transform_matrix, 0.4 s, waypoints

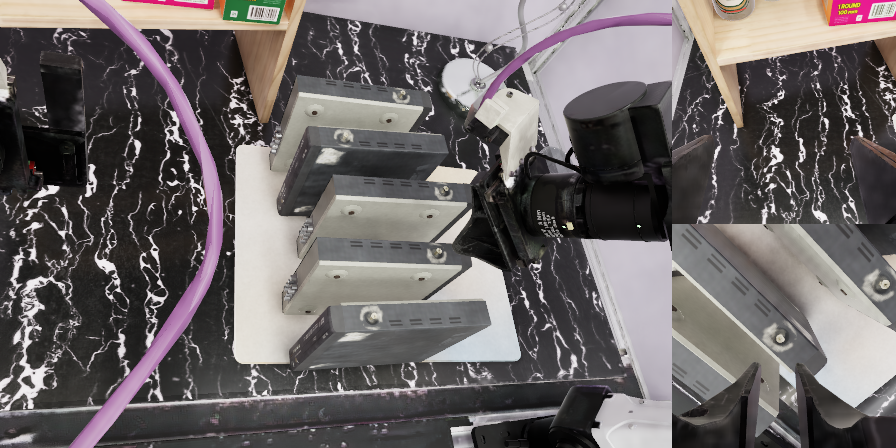R 213 -117 253, 43 37 -83, 66 -75 1, 23. L 287 311 343, 98 -3 -18, -4 -100 -4, 87. Camera 5 202 697, 42 -33 -85, -14 -94 29
right matrix: 0.615 0.663 0.427 0.213 0.551 -0.749 0.368 -0.117 0.563 0.009 -0.826 0.253; gripper: 0.023
left matrix: 0.175 -0.037 0.984 0.287 -0.047 -0.998 -0.029 0.311 0.983 -0.041 -0.177 0.343; gripper: 0.087

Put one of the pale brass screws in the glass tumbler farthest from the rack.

right matrix: 0.616 0.667 0.420 0.217 0.557 -0.745 0.367 -0.113 0.558 0.008 -0.830 0.243; gripper: 0.022
